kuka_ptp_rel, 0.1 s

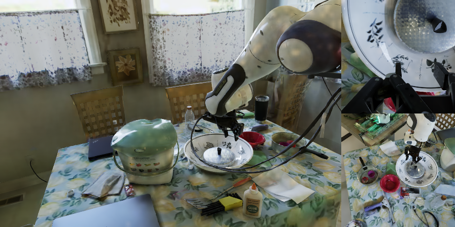R joints 15 31 -41 -112 7 140 71, 568 -289 134, -4 -26 -96, 99 -11 -1, 51. Camera 160 554 629, 64 -68 -37, -75 -66 -7

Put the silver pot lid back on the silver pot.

PTP_REL {A1 0.07, A2 0.69, A3 0.38, A4 0.64, A5 0.30, A6 -0.16, A7 0.40}
GRIP(50.6)
